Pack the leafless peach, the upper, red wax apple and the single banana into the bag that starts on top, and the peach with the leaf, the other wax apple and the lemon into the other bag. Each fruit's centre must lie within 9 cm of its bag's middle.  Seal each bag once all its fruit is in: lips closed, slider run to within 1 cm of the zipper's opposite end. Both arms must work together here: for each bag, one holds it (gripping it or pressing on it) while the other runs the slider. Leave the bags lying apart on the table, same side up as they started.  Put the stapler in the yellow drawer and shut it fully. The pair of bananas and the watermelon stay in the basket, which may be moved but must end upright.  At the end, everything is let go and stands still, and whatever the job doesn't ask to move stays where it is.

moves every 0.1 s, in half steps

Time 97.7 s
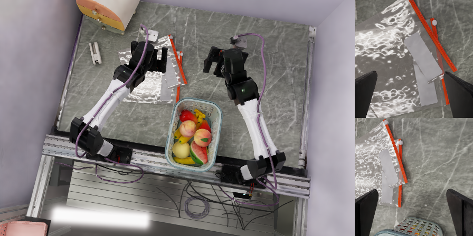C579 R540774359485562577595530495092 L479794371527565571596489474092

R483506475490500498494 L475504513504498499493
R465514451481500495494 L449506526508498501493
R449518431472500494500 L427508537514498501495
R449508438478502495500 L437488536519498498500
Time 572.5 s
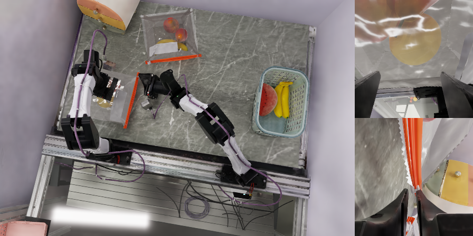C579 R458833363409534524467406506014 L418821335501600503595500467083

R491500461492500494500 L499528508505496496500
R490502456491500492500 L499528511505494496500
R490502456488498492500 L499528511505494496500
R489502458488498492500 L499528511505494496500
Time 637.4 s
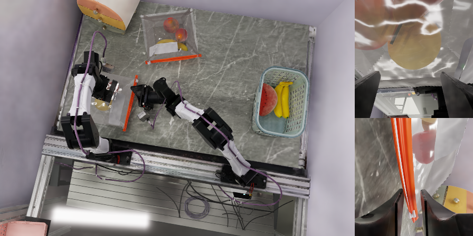C579 R450833347407536508465407509025 L417823332499600498595500469083

R557500611510534497500 L508520529514498491500
R557500611510534497500 L508520529514498491500
R557500611512534498500 L507522528514498491500
R557500611512534498500 L508520529514498491500
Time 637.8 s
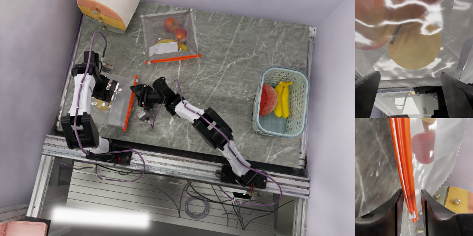C579 R450833347407537508464407510025 L417823332499600498595500469083

R559500610512534498500 L508520529514498491500
R559500610513534500500 L508520529514498491500
R552500602513532500500 L507522528514498491500
R550500596513532500500 L507522528514498491500
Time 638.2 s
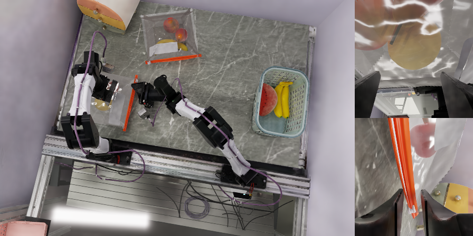C579 R452833352407536511465407510025 L417823333499600498595500469083

R544500575512528498500 L509522526514498491500
R527506543507520496500 L508520529514498491500
R510512515503512495500 L508520529514498491500
R506512508502510496500 L508520529514498491500
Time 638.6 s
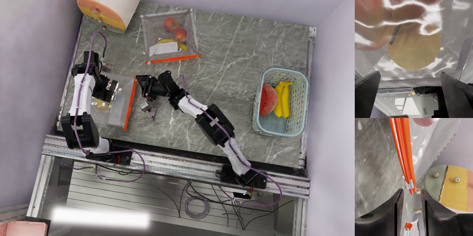C579 R456831360408535521467406508025 L417823333499600498595500469083

R504514502499506496500 L509520526514498491500
R502514496 L509520526514498491500
R501514492 L507520528514498491500
R500514490495498497500 L508520529514498491500
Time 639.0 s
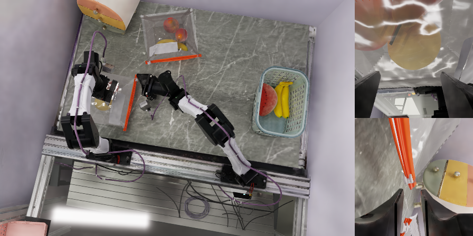C579 R457831361409535525466406508025 L417823333499600498595500469083

R500514490495496497500 L508520529514498491500
R502516490495496497500 L507520528514498491500
R502514490495496497500 L509520526514498491500
R501514492495498497500 L507520528514498491500
R501514492495498497500 L507520528514498491500
R505514493495496497500 L508520529514498491500
R509514498495496497500 L507520528514498491500
R508512501496496498507 L507520528514498491500
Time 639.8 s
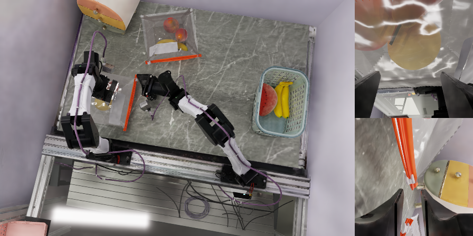C579 R457832361410535524466406508026 L417823333499600498595500469083

R508510501496494498507 L507520528514498491500
R509508505497494500509 L507520528514498491500
R509508505497494500505 L507520528514498491500
R504508502 L507520528514498491500
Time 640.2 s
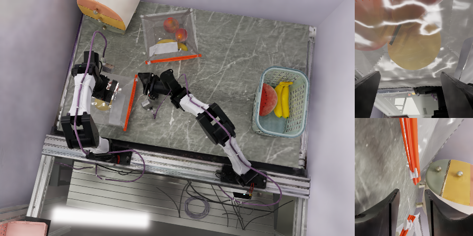C579 R459832362409536523465407508036 L417823333499600498595500469083

R499506498 L507520528514498491500
R496504495 L507520528514498491500
R496502498 L507520528514498491500
R496502498 L507520528514498491500
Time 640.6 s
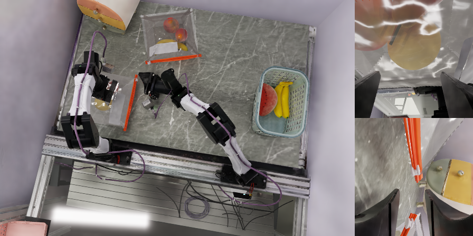C579 R459833363409536522465407509036 L417823333499600498595500469083

R496502498 L507520528514498491500
R496502498 L507520528514498491500
L507520528514498491500
R498496501 L507520528514498491500
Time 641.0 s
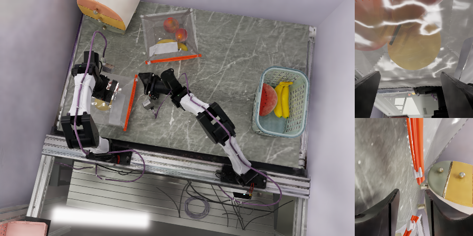C579 R459833362409536521465407509036 L417823333499600498595500469083

R498496501 L507520528514498491500
L508520529514498491500
L507520528514498491500
R499500498 L507520528514498491500
L509520526514498491500
R495500497 L507520528514498491500
R496500498 L507520528514498491500
R495500497 L507518528514498491500
R493500495 L507518528514498491500
R491500495 L507520528514498491500
R489500493 L509520526514498491500
R488500492 L509520526514498491500
R485500491 L507520528514498491500
R484500490 L507518528514498491500
R483500488 L507518528514498491500
R484500490 L509520526514498491500
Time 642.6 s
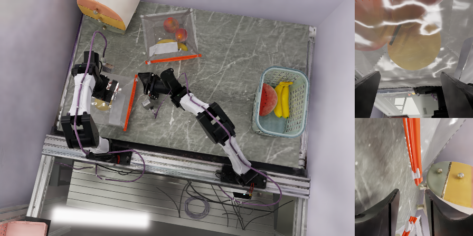C579 R458833362409536521465407509036 L417823333499600498595500469083

R484500490 L509520526514498491500
R488500492 L509520526514498491500
R488502492 L508518529514498491500
R488502492 L507518528514498491500
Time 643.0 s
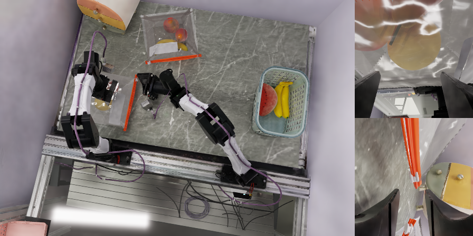C579 R457833361409536521465407508036 L417823333499600498595500469083

R493502495 L507518528514498491500
L509520526514498491500
R503496503 L509520526514498491500
R503496503 L509520526514498491500
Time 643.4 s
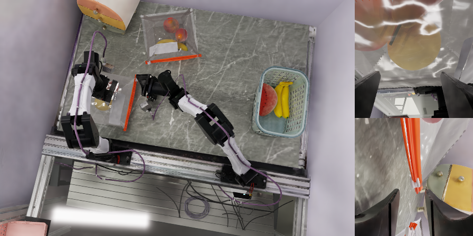C579 R456834361409537521465407509036 L417823333499600498595500469083

R503496503 L507518528514498491500
R503496503 L507518528514498491500
R501496502 L507518528514498491500
R501496502 L509520526514498491500
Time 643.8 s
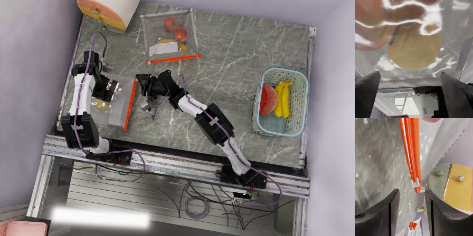C579 R456833361409536521465407509036 L417823333499600498595500469083

R503498503 L509520526514498491500
L509520526514498491500
L507518528514498491500
L507518528514498491500
R503500500500500500495 L509518526514498491500
R503502500500500500495 L509520526514498491500
R503502500502500499492 L509520526514498491500
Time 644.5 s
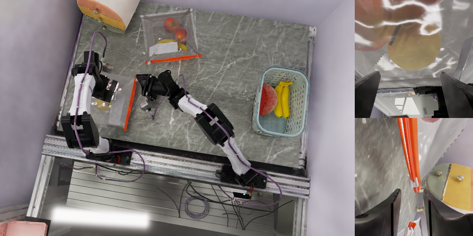C579 R456833361409536521465407509031 L417823333499600498595500469083

R503502500500500500492 L509518526514498491500
R503504500500500500492 L507518528514498491500
R503502500500500500492 L507518528514498491500
R502504499499500498492 L509518526514498491500
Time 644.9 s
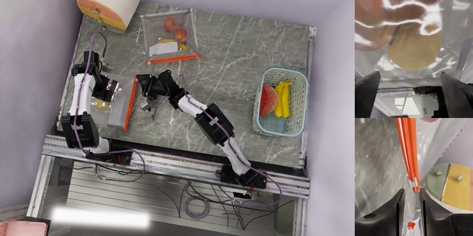C579 R456833361409536521465407508020 L417823333499600498595500469083

R502504499499500498492 L509520526514498491500
R502504499499500498492 L509520526514498491500
R502504499499500498493 L509518526514498491500
R502504499499500498494 L507518528514498491500
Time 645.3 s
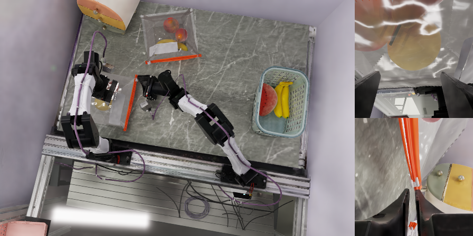C579 R456833361409536521465407509010 L417823333499600498595500469083

R500500500502500499495 L507518528514498491500
R500500500502500499495 L509518526514498491500
R500500500502500499495 L509518526514498491500
R501500502502500499495 L509518526514498491500
R500500500502500499506 L509518526514498491500
